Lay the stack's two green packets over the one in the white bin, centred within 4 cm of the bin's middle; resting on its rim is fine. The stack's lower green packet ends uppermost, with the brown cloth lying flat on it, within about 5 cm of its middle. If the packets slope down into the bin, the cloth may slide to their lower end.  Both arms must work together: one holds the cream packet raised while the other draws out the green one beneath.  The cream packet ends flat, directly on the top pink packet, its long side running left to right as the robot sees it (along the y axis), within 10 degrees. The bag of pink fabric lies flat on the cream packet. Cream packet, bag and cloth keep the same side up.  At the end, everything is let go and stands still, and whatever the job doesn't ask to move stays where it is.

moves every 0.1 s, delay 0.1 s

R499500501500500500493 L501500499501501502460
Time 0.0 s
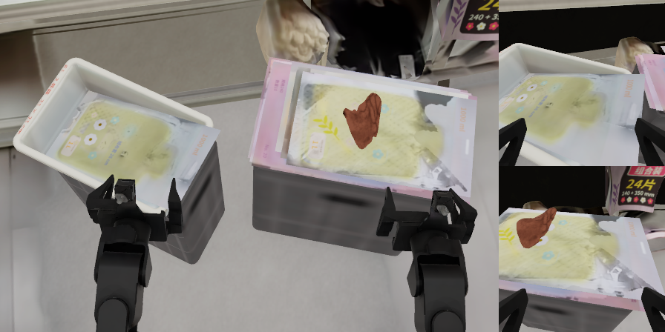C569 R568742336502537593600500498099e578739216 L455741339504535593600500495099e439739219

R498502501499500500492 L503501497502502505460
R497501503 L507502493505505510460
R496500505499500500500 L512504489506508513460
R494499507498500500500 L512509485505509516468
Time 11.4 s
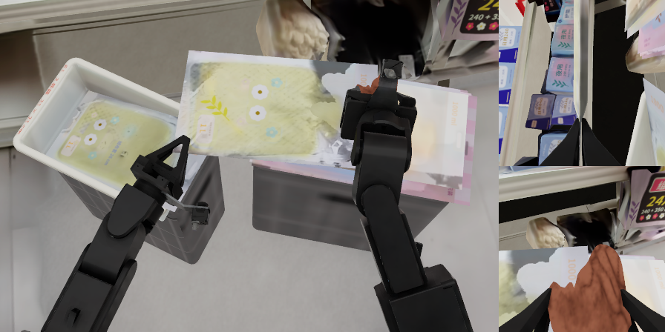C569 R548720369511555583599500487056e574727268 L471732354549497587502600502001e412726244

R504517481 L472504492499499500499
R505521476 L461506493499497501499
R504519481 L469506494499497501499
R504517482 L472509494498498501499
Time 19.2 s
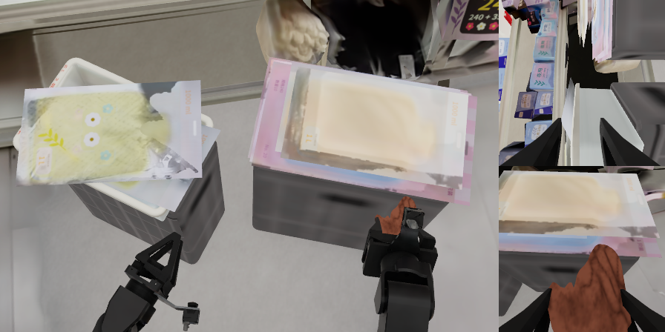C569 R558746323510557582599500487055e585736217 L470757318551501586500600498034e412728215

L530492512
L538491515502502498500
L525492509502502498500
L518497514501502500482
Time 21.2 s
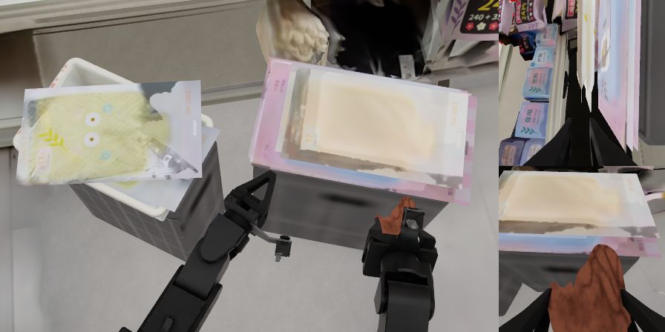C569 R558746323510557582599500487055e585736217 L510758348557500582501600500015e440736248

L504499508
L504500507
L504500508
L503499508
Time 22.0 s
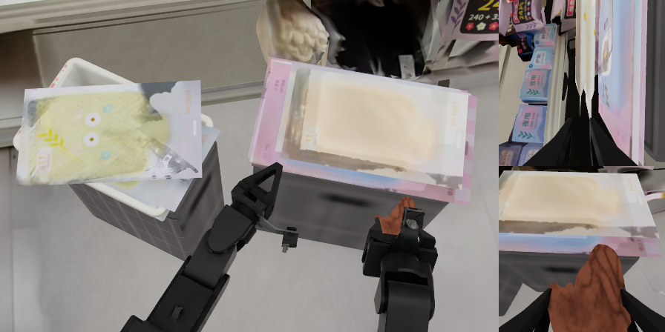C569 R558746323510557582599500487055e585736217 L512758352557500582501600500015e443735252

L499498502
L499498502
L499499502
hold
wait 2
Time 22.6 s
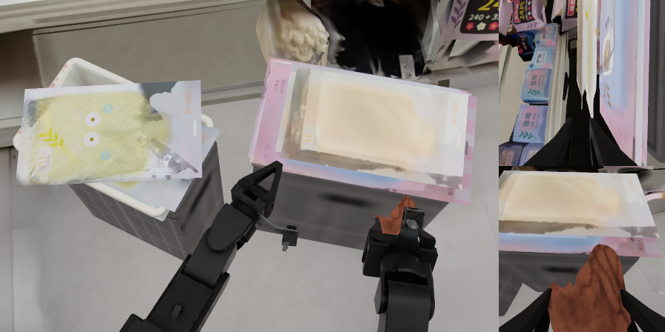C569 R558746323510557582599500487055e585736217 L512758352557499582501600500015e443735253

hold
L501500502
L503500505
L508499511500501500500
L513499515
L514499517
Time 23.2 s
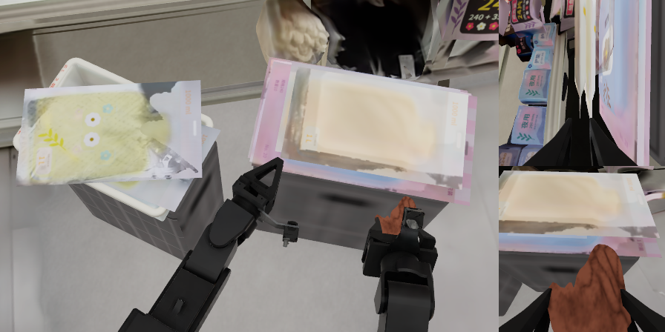C569 R558746323510557582599500487055e585736217 L513758355557500582500600500015e445734255

L513502515
L510504511
L509504509
L506502504
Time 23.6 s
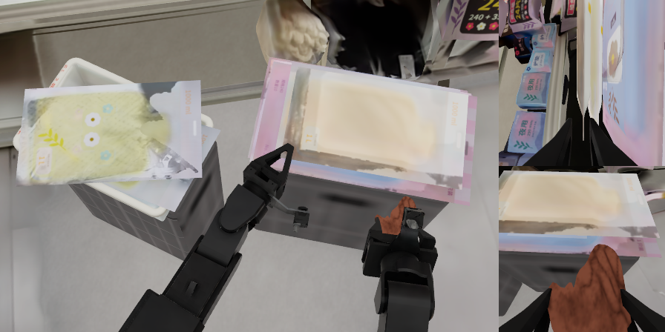C569 R558746323510557582599500487055e585736217 L517757361557499582501600501015e449732261

L504501501
L502501499
L502501499
L502500499
L502500499
L502500499500500499484
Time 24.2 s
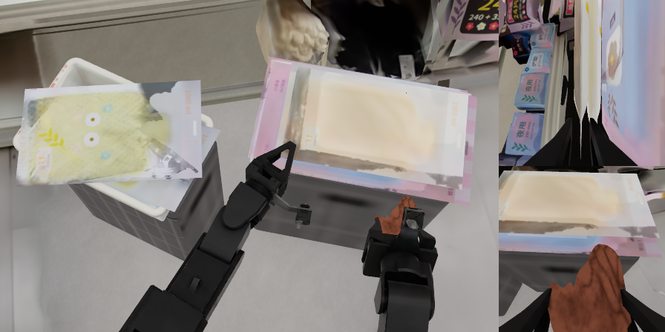C569 R558746323510557582599500487055e585736217 L518758362557499582500600500015e450732263

L502500499500500499484
hold
hold
hold
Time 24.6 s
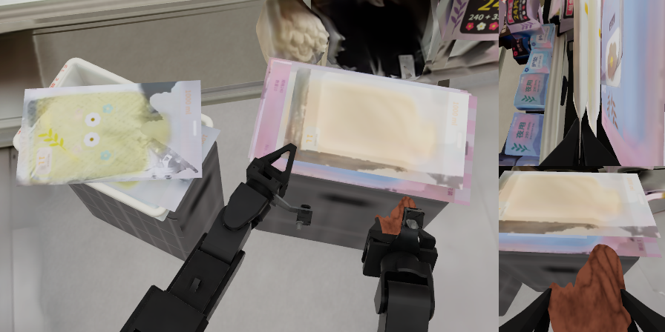C569 R558746323510557582599500487055e585736217 L519758362557499582501600500001e451732263

hold
L500498500
L500495500
L500485500
L499476500501500498498
L496461499503500497498
L492452500504500497498e478499497
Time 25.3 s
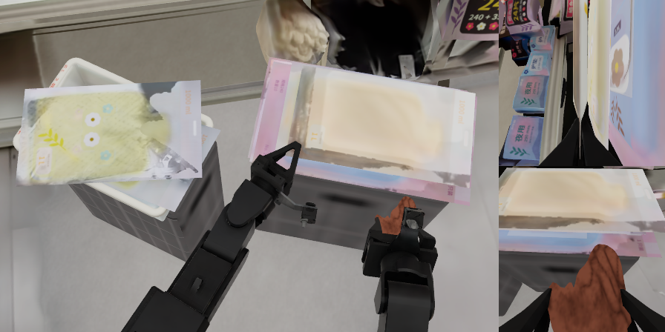C569 R558746323510557582599500487055e585736217 L521755361558502581501600497002e450732262

L488439502506500497498e474496499
L490434502506501500498
L491425502506500498498
L491420502507500497498
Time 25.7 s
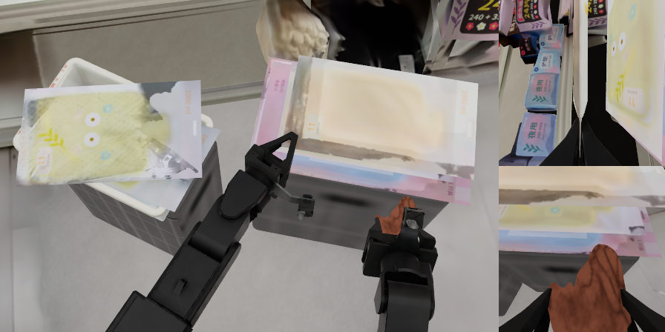C569 R558746323510557582599500487055e585736217 L518743361558504582501600495001e444732261

L488418504508500497498
L485419505508499498498
L486427504507499498498
L488435501506500498498
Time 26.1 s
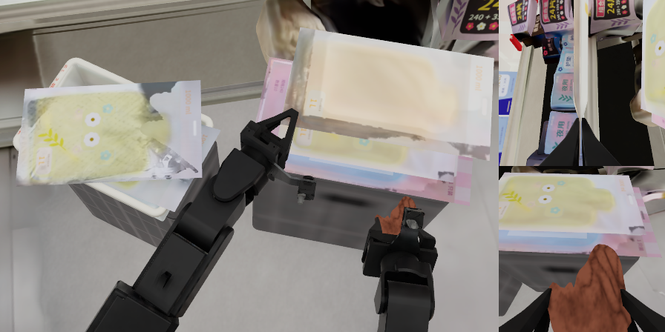C569 R558746323510557582599500487055e585736217 L517718361558503581501600495001e439730264

L489457501505499498498
L490473501506499498498
L492487501503499499498
L492491501
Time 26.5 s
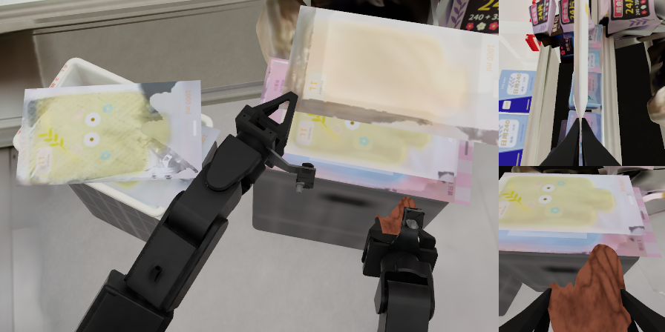C569 R558746323510557582599500487055e585736217 L516707361559499581503600498001e438728266

L492490501
L492490501
L494490501
L497492501
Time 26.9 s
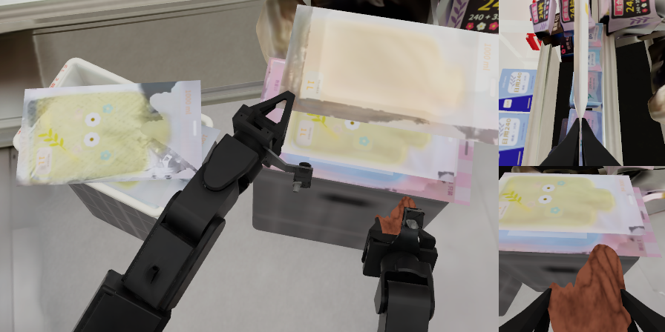C569 R558746323510557582599500487055e585736217 L514707361558499581503600499001e437728266

L499494501
L499497501
L499498500
hold
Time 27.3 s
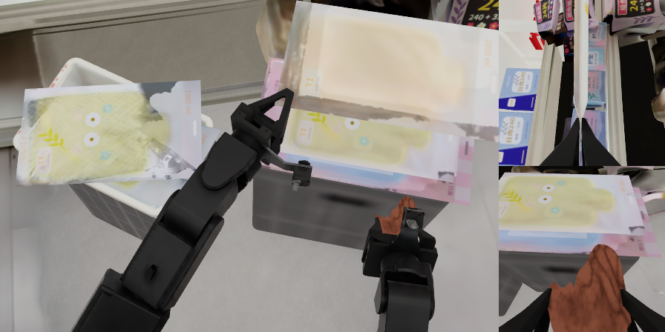C569 R558746323510557582599500487055e585736217 L514705361558498581504600500001e437728266

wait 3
R499500506
R498501512
R496500526
R494497540
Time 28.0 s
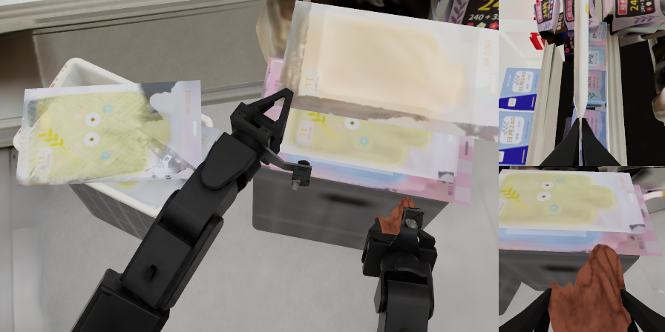C569 R558747324511558581599499487055e585737219 L514705361558498581504600500001e437728266

R492494539
R490498536
R490501537
R489499541
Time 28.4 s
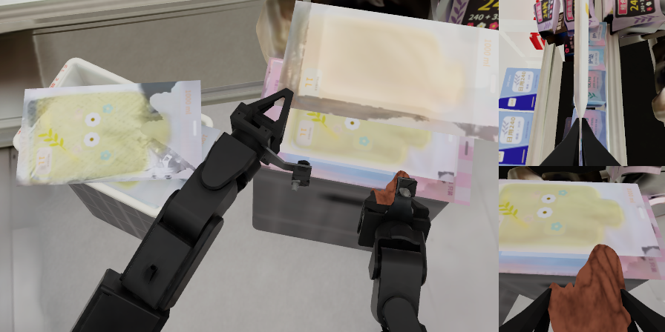C569 R557748337511557581599499487055e583737230 L514705361558498581504600500001e437728266

R489496543
R490499542
R490499541
R490498541
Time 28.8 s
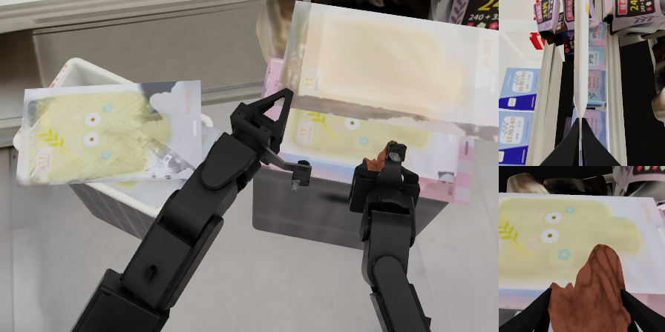C569 R554749351511557581599499487055e579736244 L514705361558498581504600500001e437728266

R490498542
R491499539
R493501535
R494504529
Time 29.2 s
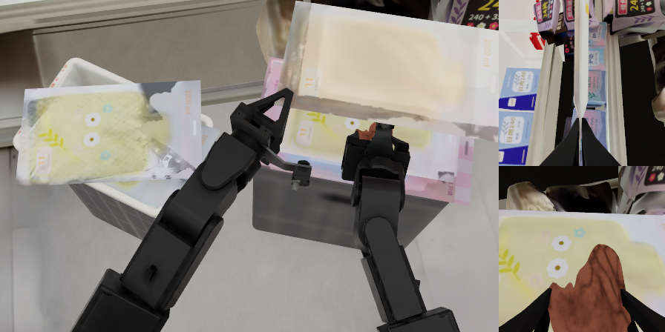C569 R552749364511557582599499487055e576733255 L514705361558498581504600500001e437728266

R495504525
R495501521
R496497516
R496496514
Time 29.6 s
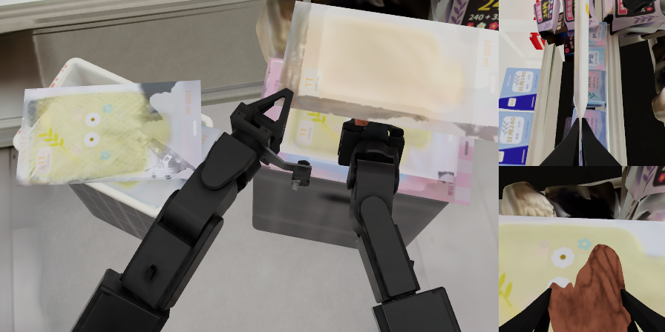C569 R552753372512557581599498487055e573731262 L514705361558498581504600500001e437728266

R496497513
R496496514
R496496513
R496496513
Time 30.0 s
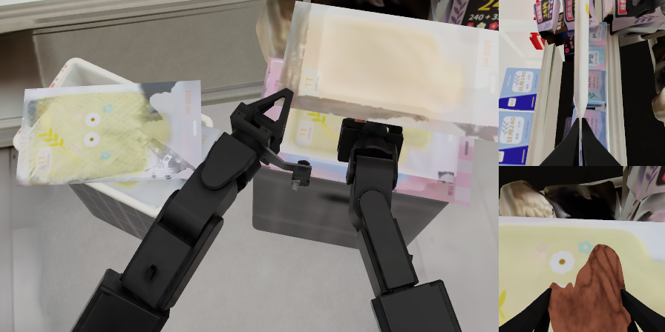C569 R552755375512557581599498487055e572730264 L514705361558498581504600500001e437728266

R496498512
R496498510
R496498507500500501533
R496498505500500501533
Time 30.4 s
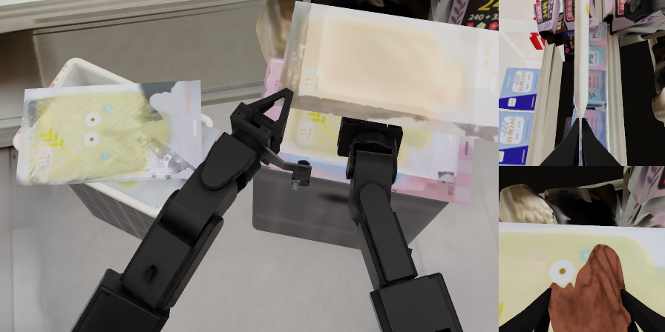C569 R552755377512556582599498487055e572729266 L514705361558498581504600500001e437728266

R496496505501500501520
R495494506
R495494505
R496493505
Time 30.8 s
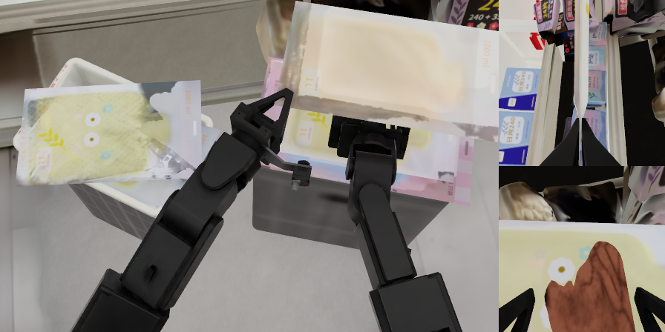C569 R552756377512557581599499487087e571729266 L514705361558498581504600500001e437728266

R499494505
R500497503
R500499501
R499500500
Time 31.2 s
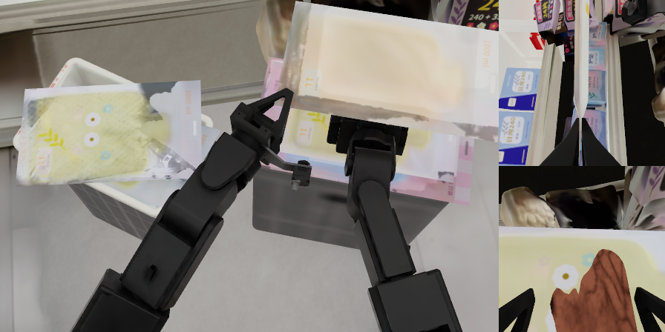C569 R551755378511556582599499487087e571728267 L514705361558498581504600500001e437728266

hold
hold
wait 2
R500497496
R500493491
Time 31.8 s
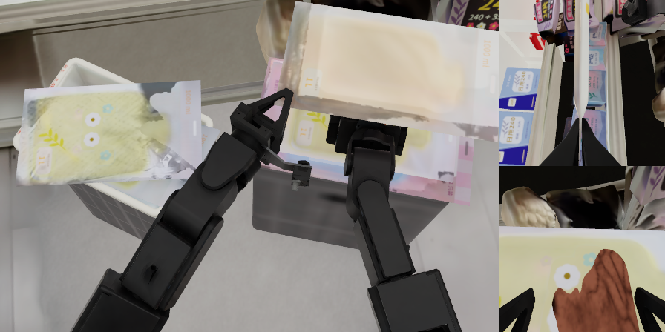C569 R551755378511556582599500487087e571729266 L514705361558498581504600500001e437728266

R498486480501498499500
R498482469502497498500
R497488460505493493500
R502491459509490489500
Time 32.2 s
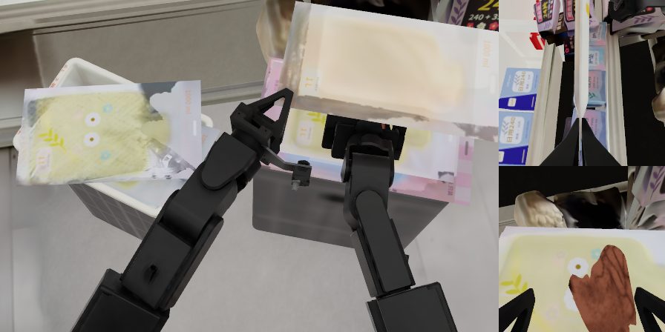C569 R547748372508555583599500490087e572731262 L514705361558498581504600500001e437728266

R505497472506493492500
R508499478506493491471
R509497480509489488471
R519503480509487486485
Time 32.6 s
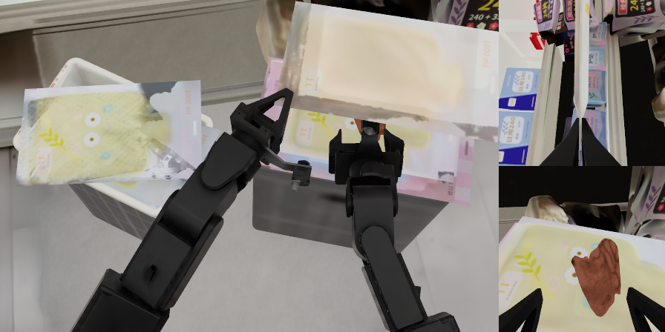C569 R547744363504544590599489501065e580733252 L514705361558498581504600500001e437728266

R526512482508488485500
R525510487508488486500
R522510487508488486500
R523512486508488485500
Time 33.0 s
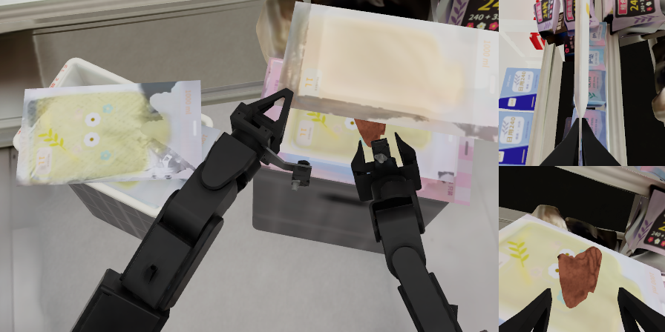C569 R554744360494529595594470515057e594730246 L514705361558498581504600500001e437728266

R523515485506488485500
R525518486506489485500
R525517486507489485500
R525519485506489485500
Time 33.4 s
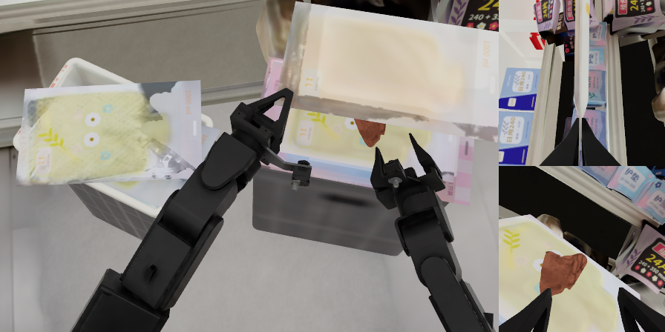C569 R560743358481515597584451524057e605725244 L514705361558498581504600500001e437728266

R525519485505488485500
R525519486505489485500
R526517487506489485500
R525516488507489486500
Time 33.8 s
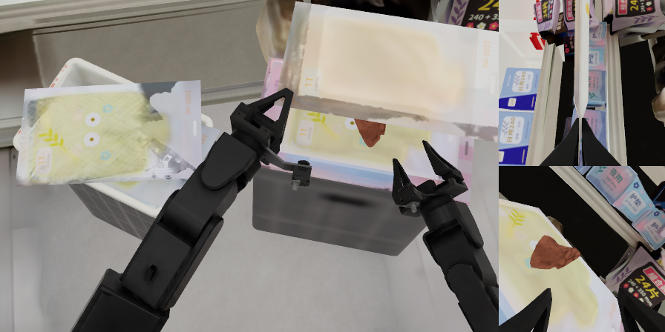C569 R567745355466507594568433530057e614719243 L514705361558498581504600500001e437728266

R526515490507489485500
R526514491507489485500
R527509494508489485500
R528507495508490486500
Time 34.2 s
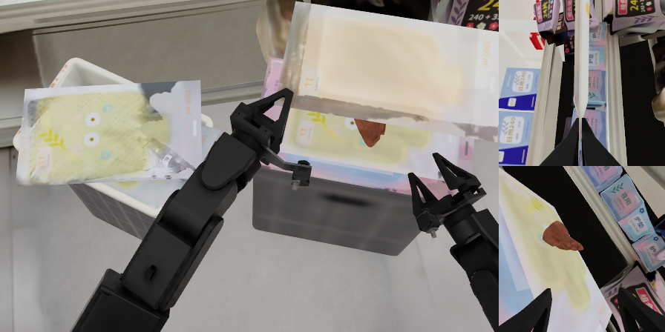C569 R573749350451502587550418530057e619714243 L514705361558498581504600500001e437728266

R528508494508489486500
R527510494508489485500
R528509495508490485500
R529508494508490485500
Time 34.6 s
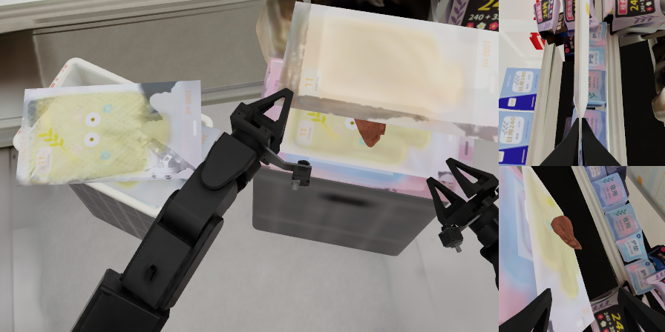C569 R580750348436499577529407523057e622710246 L514705361558498581504600500001e437728266

R529509494508490485500
R530509494507490486500
R528509495506491487500
R522508497504495490500
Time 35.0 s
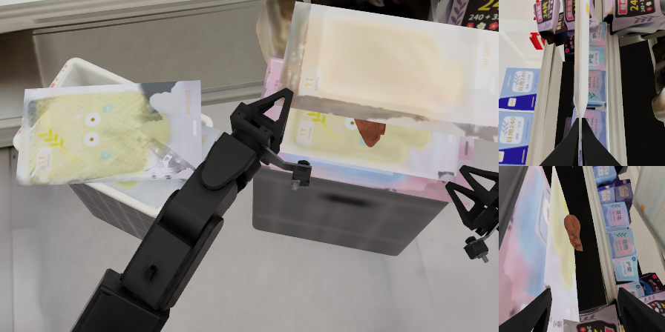C569 R586751346425500566512402514057e623708250 L514705361558498581504600500001e437728266

R517509498504496491500
R511510497505492490500
R510508500502496493500
R500508503
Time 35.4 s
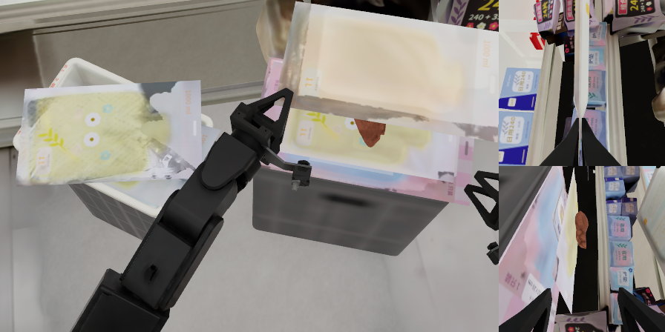C569 R595752345419506559496400505057e622706255 L514705361558498581504600500001e437728266

R493509500
R491509501500498498500
R492506503500497498500
R494506503
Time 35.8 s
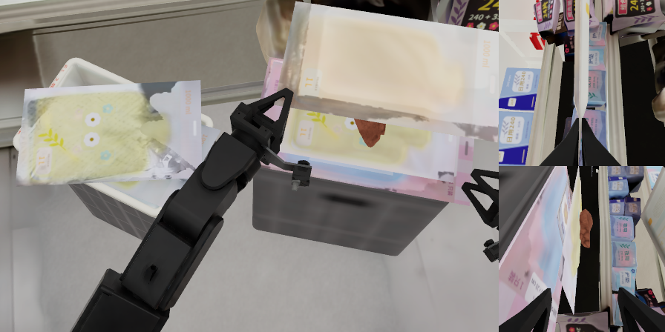C569 R593754346419507558495400504057e620706257 L514705361558498581504600500001e437728266

R496506501
R497505498
R498504498
R498503498
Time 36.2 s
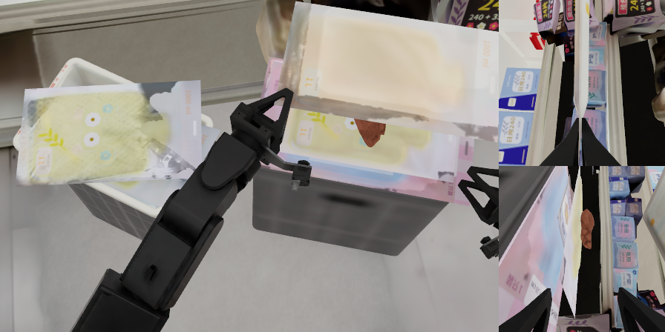C569 R592755347419507558495400504057e619707259 L514705361558498581504600500001e437728266

R498503498
R498503498
R499502499
hold
hold
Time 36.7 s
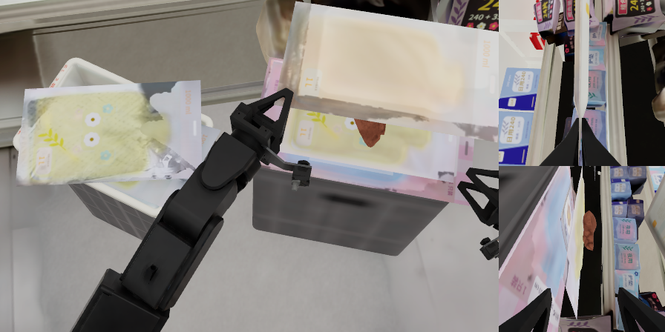C569 R592756347418508557494400505057e619707259 L514705361558498581504600500001e437728266

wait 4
R497500501
R495501503
R488501506
R484501510
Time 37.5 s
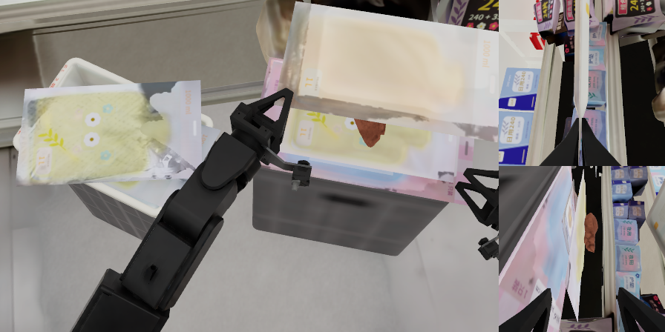C569 R591756347418508557493400505057e618707260 L514705361558498581504600500001e437728266

R483501511
R485501510
R489501509
R491501507
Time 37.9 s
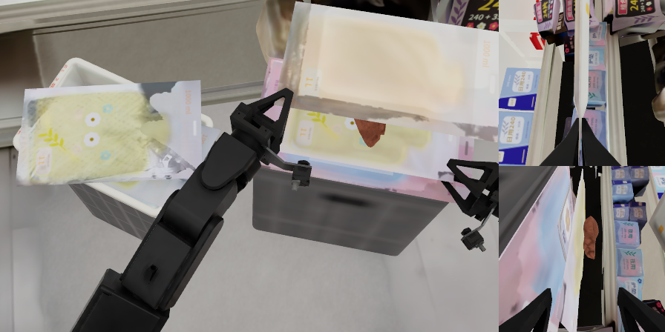C569 R584756352418508556493400504057e615708263 L514705361558498581504600500001e437728266

R495501504
hold
hold
hold
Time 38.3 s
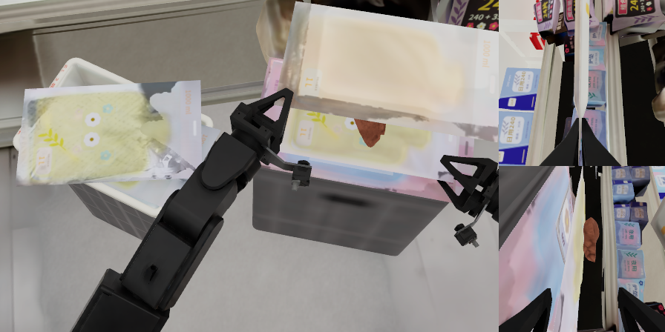C569 R582757353418508557494400504057e614708265 L514705361558498581504600500001e437728266

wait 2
R501500499501500500460
R501500499501500500460
R502501500500501500460
R501500500500501500478
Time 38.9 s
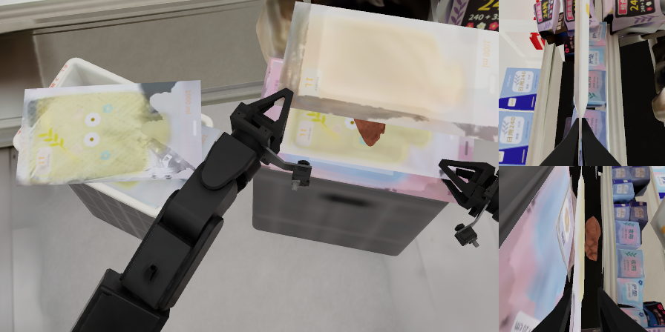C569 R582757353418508557493400504012e614708265 L514705361558498581504600500001e437728266

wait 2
R501501499
R501497499501500501499
R502494499502500503499
R501483499504500505499
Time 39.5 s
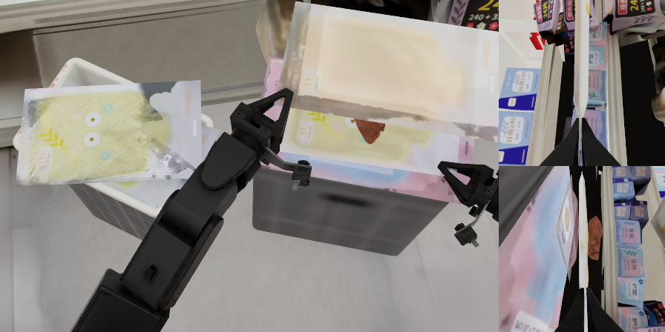C569 R582756353418508557493400504002e614708264 L514705361558498581504600500001e437728266

R503471500505501507499
R499462499506500507499
R504457501506501505499
R505469501504500503499
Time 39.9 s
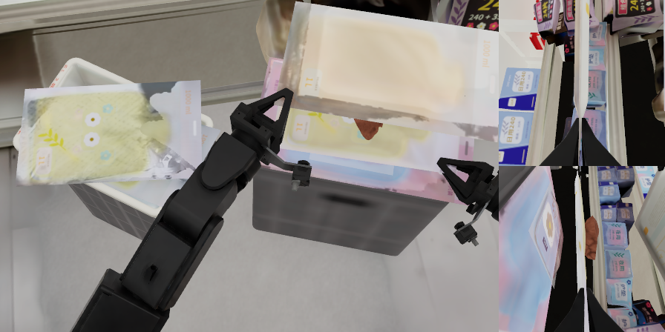C569 R581749353418500557501400501001e616708262 L514705361558498581504600500001e437728266

R502483499503499501499
R500493500
R500494499
R501495499
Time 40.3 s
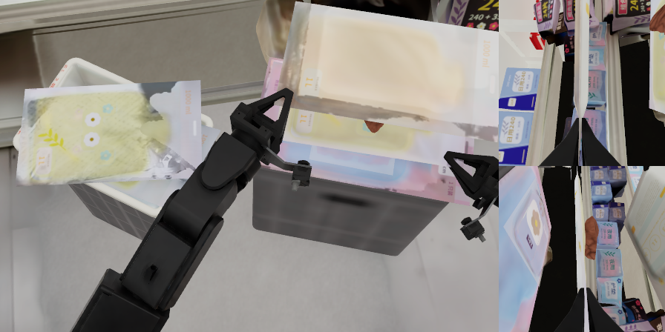C569 R581744353418498557502400499001e619706260 L514705361558498581504600500001e437728266

R501495499
R502496500
R503497500
R502498500
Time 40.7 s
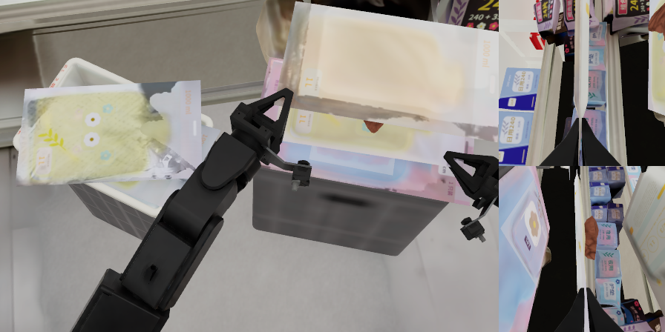C569 R581743353417497556502400498001e619706260 L514705361558498581504600500001e437728266

hold
hold
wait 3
R493499499
R486499498500501500499
